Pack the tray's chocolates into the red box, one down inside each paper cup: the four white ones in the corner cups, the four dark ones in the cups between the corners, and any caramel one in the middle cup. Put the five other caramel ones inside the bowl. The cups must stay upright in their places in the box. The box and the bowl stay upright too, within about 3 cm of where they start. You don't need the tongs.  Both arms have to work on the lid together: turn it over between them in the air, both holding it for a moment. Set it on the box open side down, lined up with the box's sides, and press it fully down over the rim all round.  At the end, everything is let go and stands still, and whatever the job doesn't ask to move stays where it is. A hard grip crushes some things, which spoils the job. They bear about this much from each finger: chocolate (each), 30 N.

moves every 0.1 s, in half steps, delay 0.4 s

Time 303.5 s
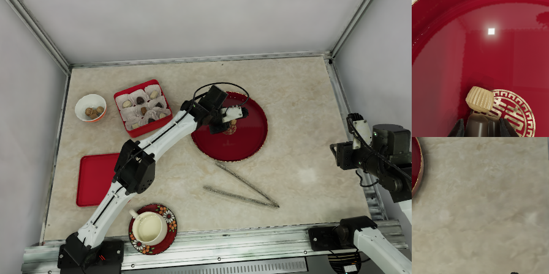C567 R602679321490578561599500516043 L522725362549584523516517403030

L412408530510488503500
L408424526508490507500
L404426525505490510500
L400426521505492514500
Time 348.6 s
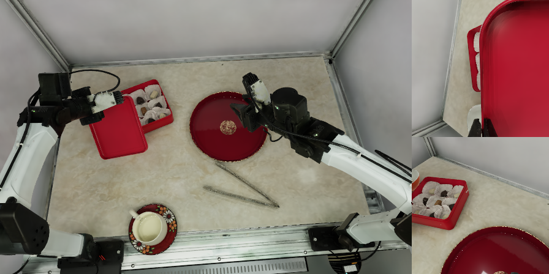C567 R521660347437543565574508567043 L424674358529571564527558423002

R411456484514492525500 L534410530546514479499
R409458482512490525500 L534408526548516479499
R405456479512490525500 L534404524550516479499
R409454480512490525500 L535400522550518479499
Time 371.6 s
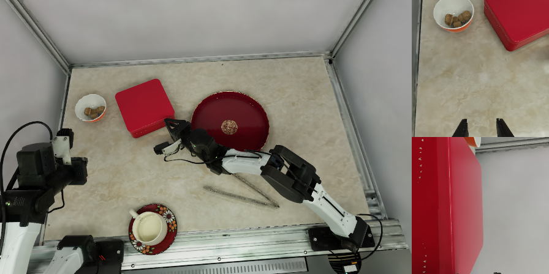C567 R467706353426515566493401515020 L411679308500579562600500501024

R500480500 L505494514498502500477
R500466500 L508488529494502502477
R504438496502498500539 L515480549492504501488
R509406493502498502539 L516474561490506501500
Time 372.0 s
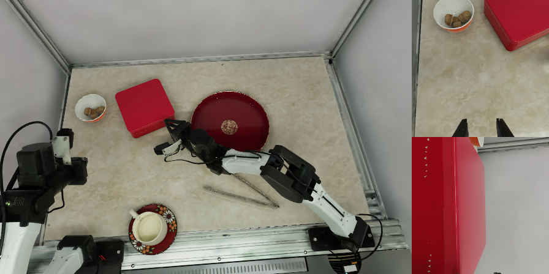C567 R467707353426515566493401515020 L411679308500579562600500501024

R509390493504500504526 L517484549490506501500
R526364500501502510500 L515486545490504501500
R542358505497506514500 L519480541490506501500
R550380507493508512500 L519480543490506501500
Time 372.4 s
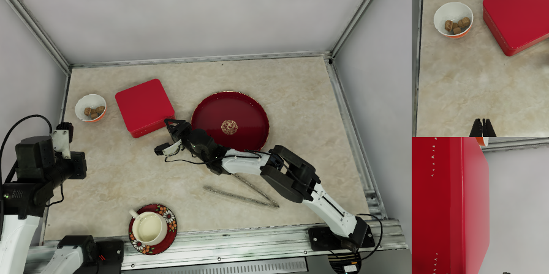C567 R467708352427519565489402517057 L412676314501580560600500499000

R565402518485512511500 L521490548488506501500
R580422534479516513500 L521500544486506501500
R592440538475520512500 L523502542486506501500
R597442541473520514500 L525504546488506501500
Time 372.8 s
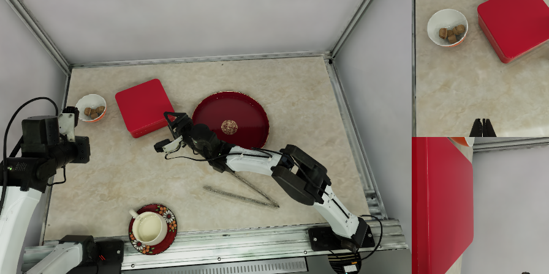C567 R470694351427518566491402517058 L414673323502582557600500496000

R594436537473520516500 L527506546488506501500
R588434530475518516500 L527508546488506501500
R588430530475518518500 L527510548486506503500
R590434528473518518500 L527512548486506503500
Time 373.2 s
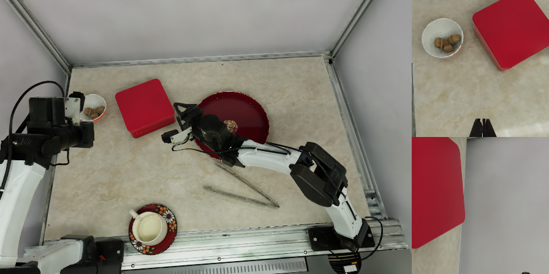C567 R481688356432523569495404527058 L417672331504585553600500494000

R589440524473516516500 L527514544486506503500
R593448516471518518500 L529522544486506503500
R596454507471518518500 L531528544486506503500
R594460498471518518500 L531530542486506503500
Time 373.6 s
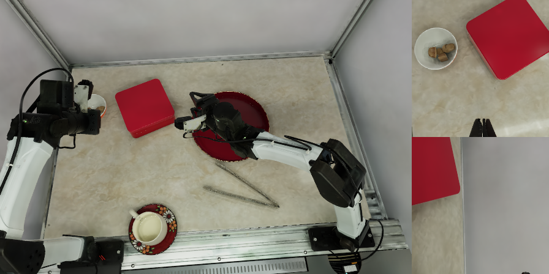C567 R493682363438528574503407538058 L420672340505587549600500491000

R595460492473518520500 L531534542486506503500
R597460487473520520500 L533536540486506503500
R595464484475520520500 L533536540486506503500
R597464485475520520500 L535540539486506503500
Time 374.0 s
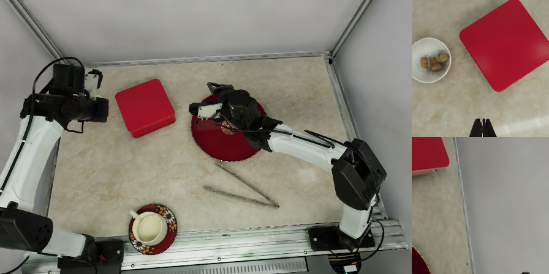C567 R507678367445534576512413548058 L424675349506589546599500488000

R597464485474522522500 L536542537486506503500
R595470484473520520500 L532542532486506503500
R598472481472522522500 L536548533486506505500
R598476479472522522500 L538556533484506505500
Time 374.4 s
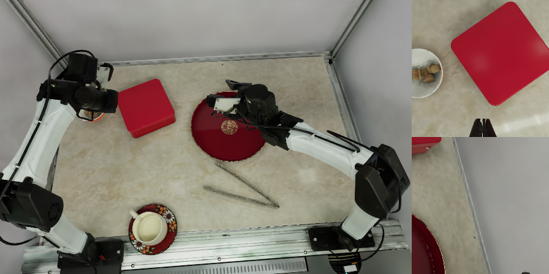C567 R521674367451540578523420555058 L428679358507591542599500485000

R594480474473522520500 L540560529484506505500
R593484466473522520500 L540568527484506505500
R591490458472524522500 L539570523484506505500
R582496451475522520500 L535562520486506505500
